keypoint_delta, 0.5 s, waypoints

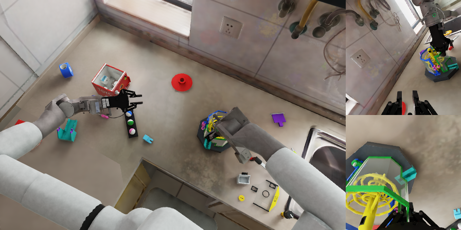R 153 915 317, -16 97 19, -78 0 -62, 3. L -128 790 417, 99 4 12, 8 54 -84, 19. Camera 1024, 0 91 41, 100 0 0

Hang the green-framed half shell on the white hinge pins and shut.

R495500509502500498508500506 L500500500500503496500498503
